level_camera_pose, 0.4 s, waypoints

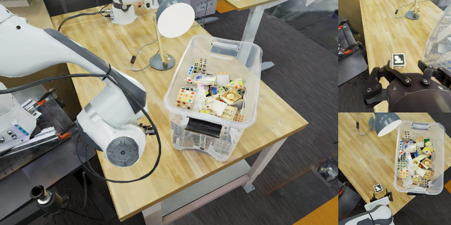R -122 678 470, -7 73 68, 99 -4 14, 88. Camera 831, 0 78 63, 100 0 0
R469669368493573568599496514088

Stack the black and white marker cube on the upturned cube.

R467662365490573567599500514088
